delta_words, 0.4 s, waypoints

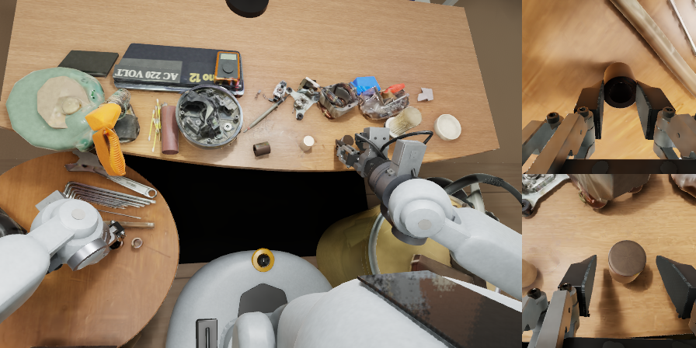R 358 674 276, -1 75 67, 100 0 2, 54. L -189 830 34, 2 100 -1, 71 0 70, 27. Camera 705, 19 95 26, 98 -20 0

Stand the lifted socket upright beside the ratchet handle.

R down 1 away 1 tipaway 0 close 3 L down 1 near 1 tipaway 0 close 8
